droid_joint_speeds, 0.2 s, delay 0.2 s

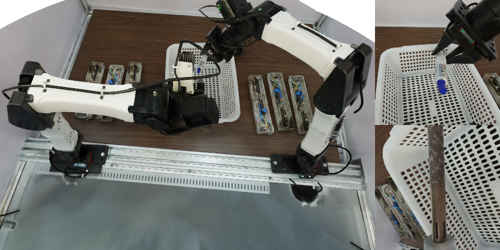R joints 43 109 102 -52 -17 77, 316 -41 194, 16 54 -82, -44 -71 -55, 23. L joints -89 101 92 -50 -64 -63, 157 3 265, 90 -21 -38, -18 -98 11, 43. Camera -201 4 776, 40 1 -92, 5 -100 1

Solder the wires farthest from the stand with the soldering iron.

[0.00, 0.01, 0.01, -0.01, 0.00, 0.00, 1.00, 0.00, 0.00, 0.00, 0.00, 0.00, 0.00, 0.51]
